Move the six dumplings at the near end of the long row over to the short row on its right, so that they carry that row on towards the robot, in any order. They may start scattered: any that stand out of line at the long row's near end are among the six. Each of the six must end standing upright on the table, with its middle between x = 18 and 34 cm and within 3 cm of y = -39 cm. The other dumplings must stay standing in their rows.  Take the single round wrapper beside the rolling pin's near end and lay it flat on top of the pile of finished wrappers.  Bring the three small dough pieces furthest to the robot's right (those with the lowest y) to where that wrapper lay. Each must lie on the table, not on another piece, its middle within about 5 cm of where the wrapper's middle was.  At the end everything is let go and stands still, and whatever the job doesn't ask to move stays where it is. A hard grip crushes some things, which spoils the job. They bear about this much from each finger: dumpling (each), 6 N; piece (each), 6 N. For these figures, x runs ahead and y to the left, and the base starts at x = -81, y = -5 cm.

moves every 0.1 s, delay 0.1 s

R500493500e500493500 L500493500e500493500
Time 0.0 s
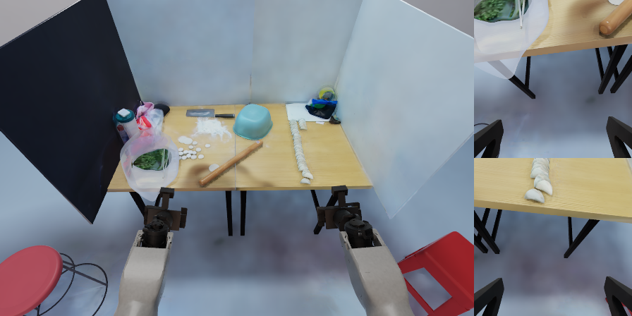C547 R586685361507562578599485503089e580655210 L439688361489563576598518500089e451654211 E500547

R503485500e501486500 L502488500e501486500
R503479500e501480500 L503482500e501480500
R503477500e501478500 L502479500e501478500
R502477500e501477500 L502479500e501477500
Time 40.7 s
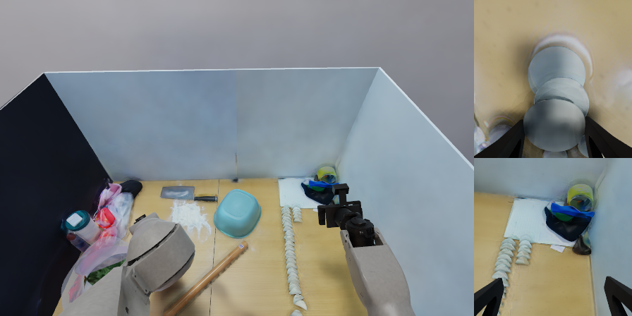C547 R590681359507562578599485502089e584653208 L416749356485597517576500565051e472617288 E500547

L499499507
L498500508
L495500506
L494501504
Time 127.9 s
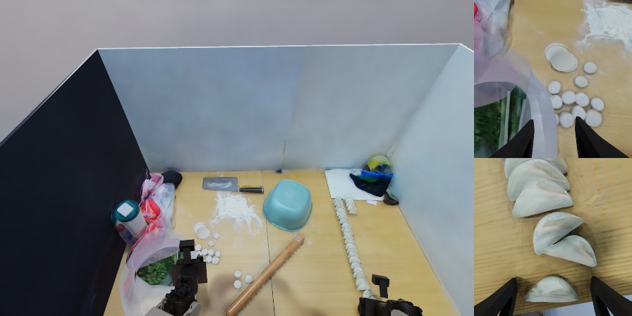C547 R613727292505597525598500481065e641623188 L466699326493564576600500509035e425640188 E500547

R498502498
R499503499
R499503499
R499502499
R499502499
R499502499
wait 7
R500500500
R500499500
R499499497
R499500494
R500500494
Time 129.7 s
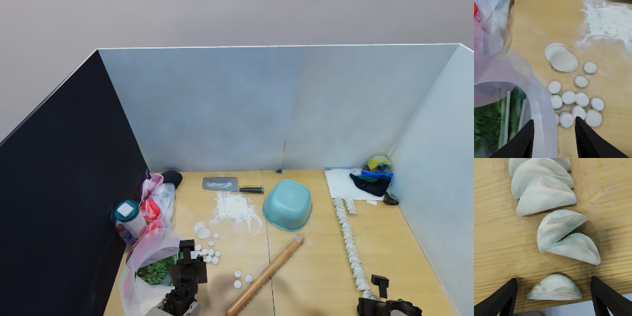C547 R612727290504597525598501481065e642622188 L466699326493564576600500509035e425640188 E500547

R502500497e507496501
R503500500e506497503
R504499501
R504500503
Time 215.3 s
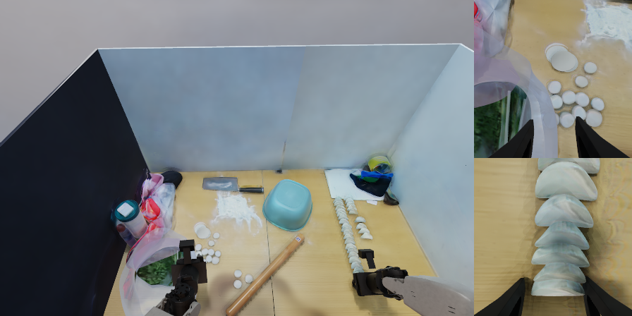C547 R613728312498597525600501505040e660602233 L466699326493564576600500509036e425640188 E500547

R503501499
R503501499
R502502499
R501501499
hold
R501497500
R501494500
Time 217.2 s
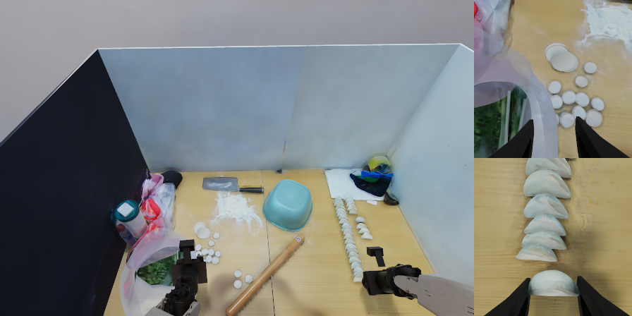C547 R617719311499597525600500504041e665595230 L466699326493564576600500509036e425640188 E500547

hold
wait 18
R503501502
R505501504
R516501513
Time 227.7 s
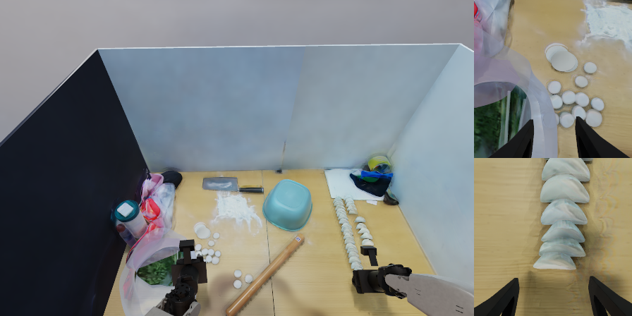C547 R612721312499597526600501500062e662599231 L466699326493564576600500509036e425640188 E500547

hold
hold
hold
hold
hold
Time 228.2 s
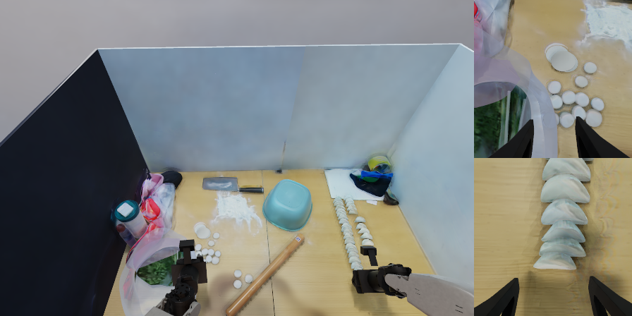C547 R612721312499597526600501501062e662600231 L466699326493564576600500509036e425640188 E500547

R500502499
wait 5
R500502501
R500503501
R500506502500502500500
R499507502500503500500
R498509502500503500500
R498510502500503500500
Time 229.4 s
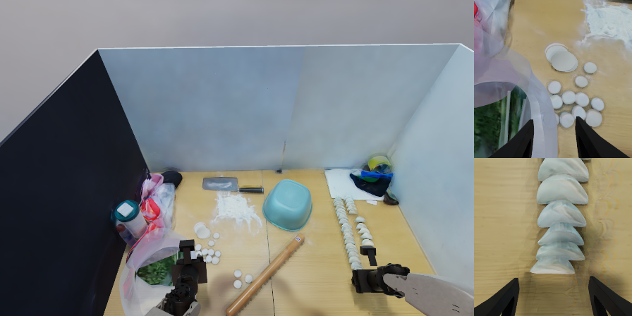C547 R613723313500597526600500499062e661601231 L466699326493564576600500509036e425640188 E500547

R499507502
R499505504
R500505505
R501505505
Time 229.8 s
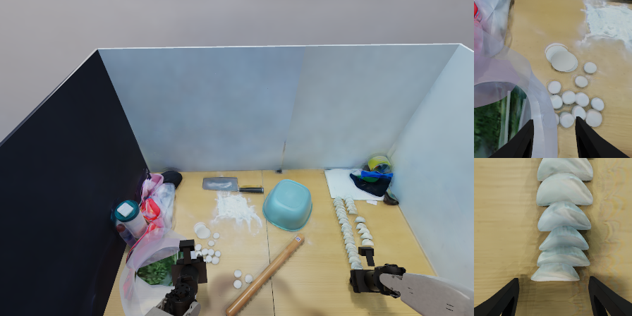C547 R612726313501597525600499497062e660603232 L466699326493564576600500509036e425640188 E500547

R500504505
R499503505
R499502504
R499502502
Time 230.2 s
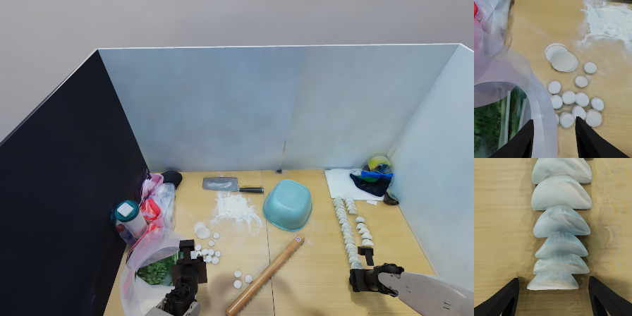C547 R613727314501597525600499496062e659604232 L466699326493564576600500509036e425640188 E500547

R499502502
R500502502
R500502502
R499502502
R499502502
R499502502
R499502502
R499502502
R500502501
R500502502
R500502502
R500502502501501500474
R500502502501501500474
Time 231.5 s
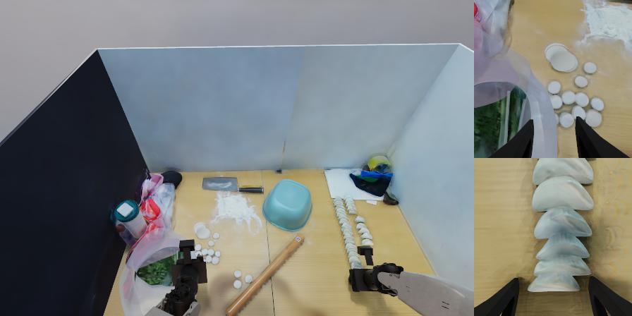C547 R612728315500597525600501497050e658605233 L466699326493564576600500509036e425640188 E500547

R502502501500501500486
R503501501
R503501500
R503501500
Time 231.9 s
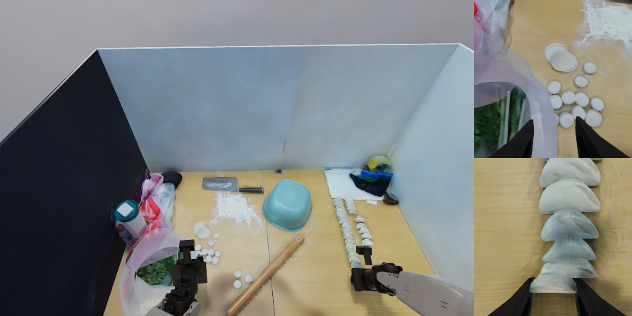C547 R611728315500597525600501496037e658605233 L466699326493564576600500509036e425640188 E500547

R503501500
R502500500
R502497500
R502494500
R501489499
R498486499
R498484499
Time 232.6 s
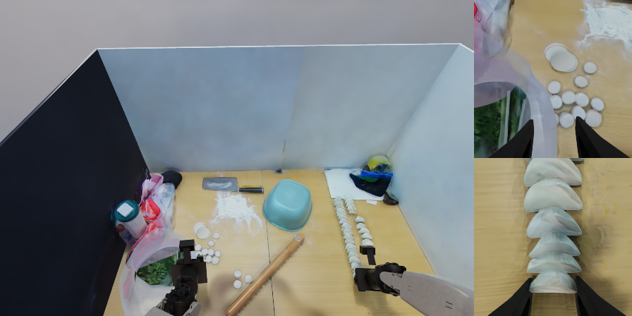C547 R614725315502597525600499495037e660603232 L466699326493564576600500509036e425640188 E500547

R501483497
R502486497
R501490497
R498496498
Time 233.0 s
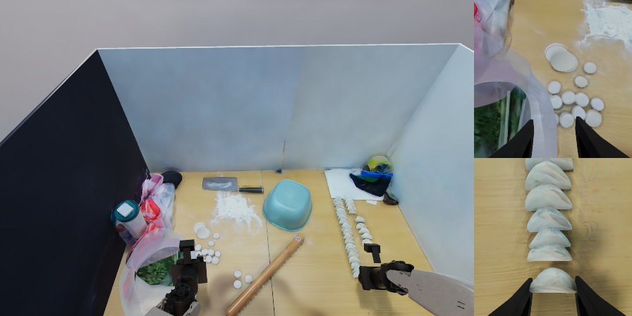C547 R616719314502597526600499495037e662599231 L466699326493564576600500509036e425640188 E500547

R495498498
R494500499
R494500499
R494500499
R495500499
R496500500
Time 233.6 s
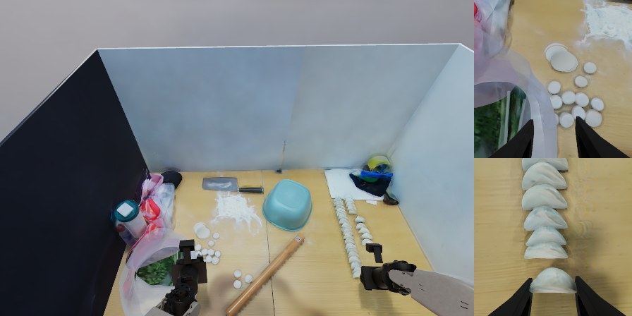C547 R616719314502597526600499495037e663598230 L466699326493564576600500509036e425640188 E500547

R498501500
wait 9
R502501501
R506501503
R519501510501499499500
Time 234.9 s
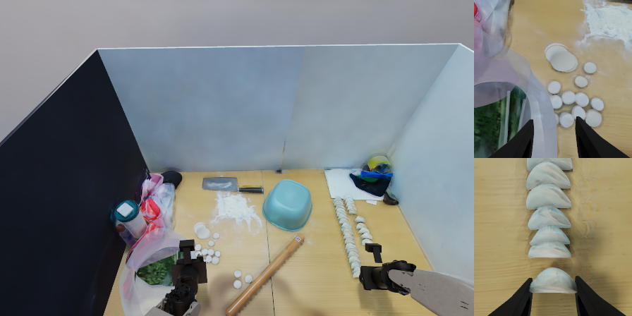C547 R615719314500597525600501496037e663598231 L466699326493564576600500509036e425640188 E500547

R529501516
R529499515
R527498521
R524500526500498500500
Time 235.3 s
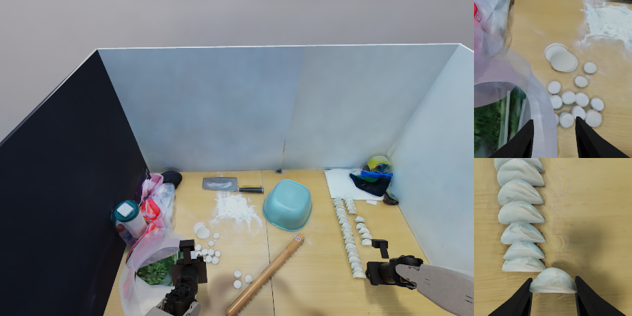C547 R624719318501597525600500496037e663597232 L466699326493564576600500509036e425640188 E500547

R521500529
R517499535
R511500537501498499500
R502500531
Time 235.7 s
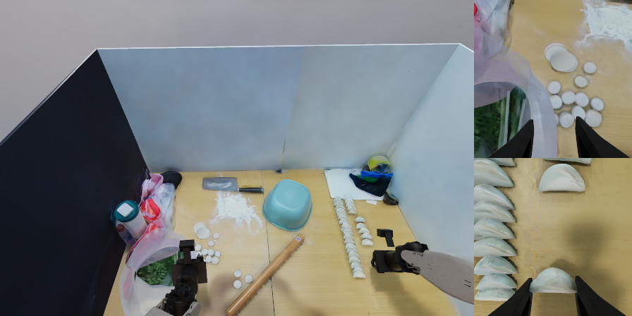C547 R631719328500597525600500498037e662598236 L466699326493564576600500509036e425640188 E500547

R502501529
R505503525e489513512
R507505520501499499500
R504508514
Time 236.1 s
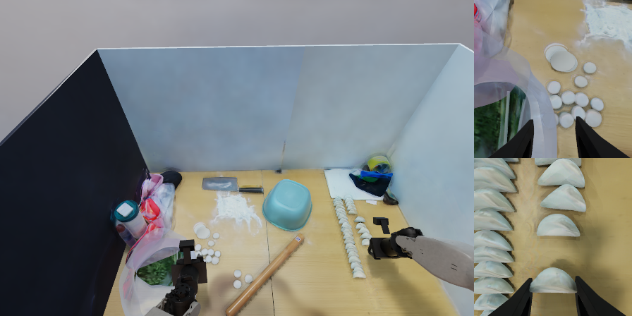C547 R633718341499596527600501500037e657602242 L466699326493564576600500509036e425640188 E500547

R504512508
R504511506
R501509504
R501508502
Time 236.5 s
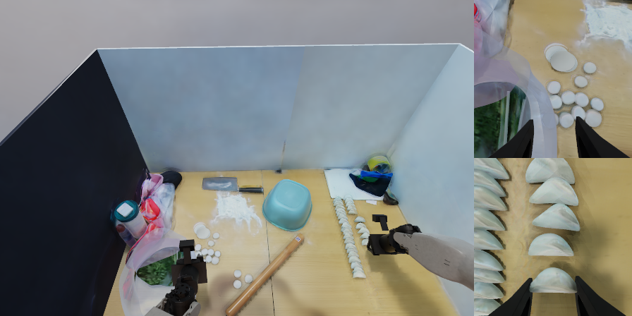C547 R634722343499596527600501500037e655604244 L466699326493564576600500509036e425640188 E500547

R501509501
R501509500
R501509501
R500507501
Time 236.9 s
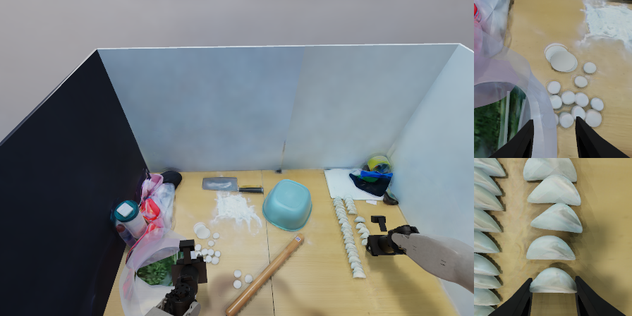C547 R634724343499597526600501501037e654605244 L466699326493564576600500509036e425640188 E500547

R500505501
R500504501
R501504501
R501504501
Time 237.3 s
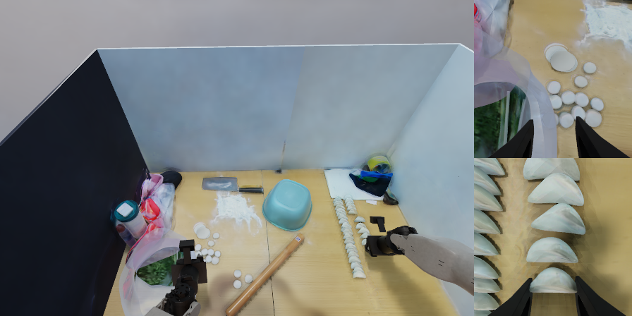C547 R633725343499597526600501500037e653606245 L466699326493564576600500509036e425640188 E500547

R501504501
R501503501500499499518
R500503501500499499518
R501502502500500499511
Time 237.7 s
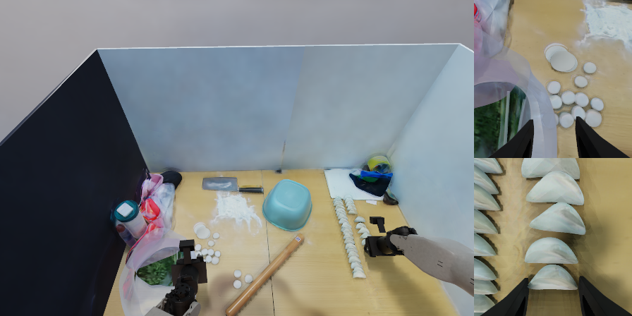C547 R634726343499597526600501501049e653606245 L466699326493564576600500509036e425640188 E500547

R501501502
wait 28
R501501500
R501500500
R502497500
R503495500
R504492500
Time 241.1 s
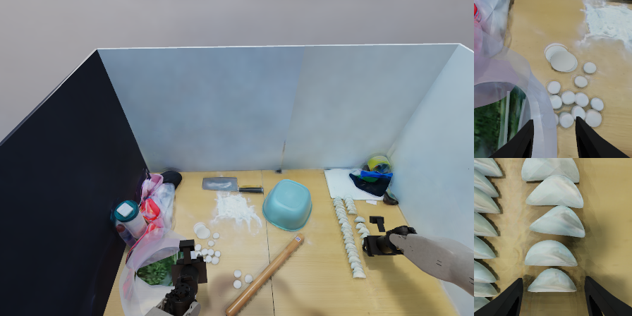C547 R634726343500597526600500501055e653606245 L466699326493564576600500509036e425640188 E500547

R504489500
R504482500
R504476501
R506469501
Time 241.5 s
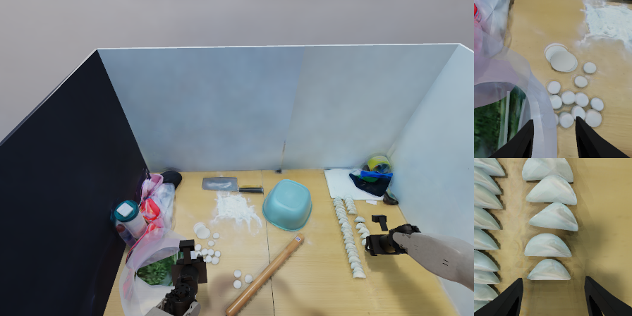C547 R634721342500597526600499502055e656603244 L466699326493564576600500509036e425640188 E500547

R507465501
R506465500
R505467500
R504475500
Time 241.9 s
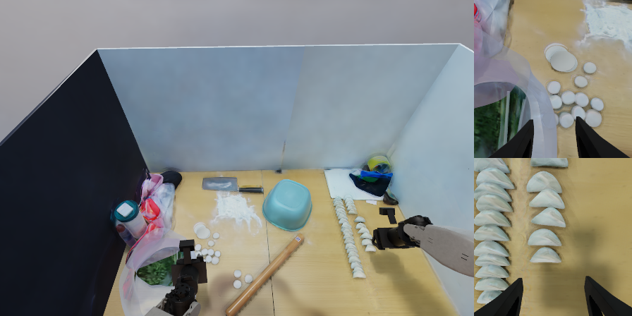C547 R636706343500597526600499501055e661596241 L466699326493564576600500509036e425640188 E500547

R503482500
R502491500
R500497500
hold
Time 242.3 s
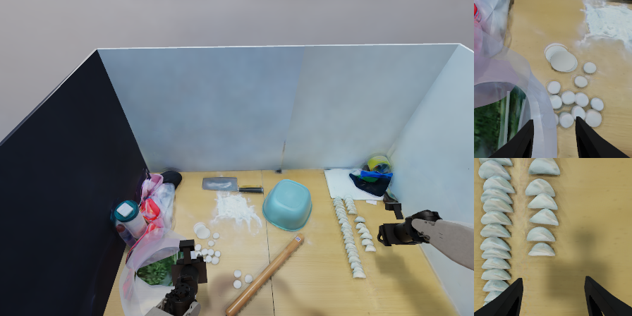C547 R638702343501597526600499501055e664593240 L466699326493564576600500509036e425640188 E500547

hold
hold
hold
hold
hold
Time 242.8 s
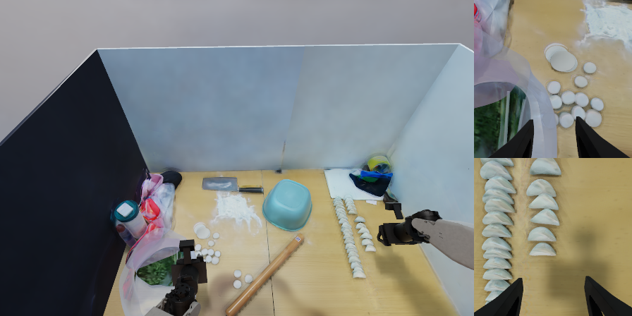C547 R637702343500597526600499501055e664593240 L466699326493564576600500509036e425640188 E500547

hold
hold
hold
hold
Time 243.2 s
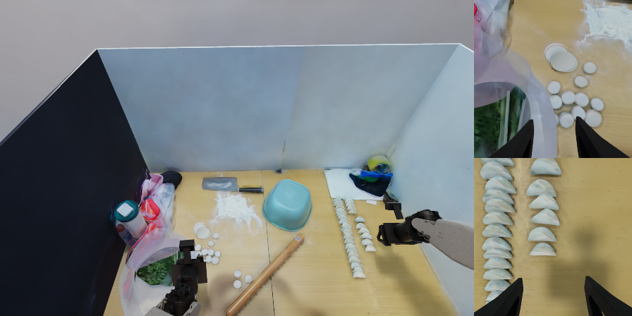C547 R637702343500597526600499501055e664593240 L466699326493564576600500509036e425640188 E500547

hold
hold
hold
hold
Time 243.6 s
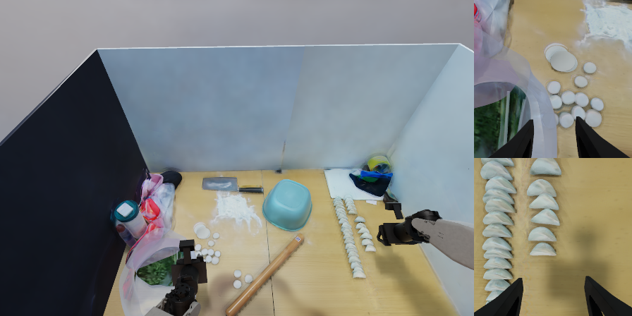C547 R637702343500597526600499501055e664593240 L466699326493564576600500509036e425640188 E500547

hold
hold
hold
hold
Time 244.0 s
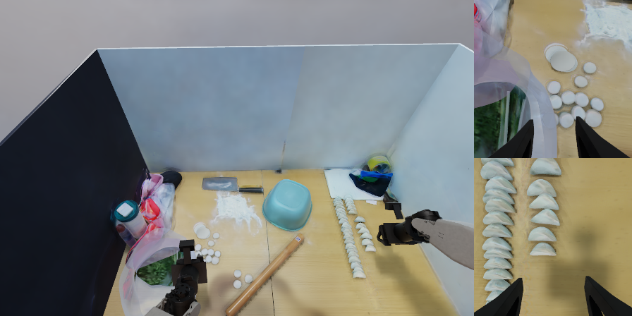C547 R637702343500597526600499501055e664593240 L466699326493564576600500509036e425640188 E500547

done
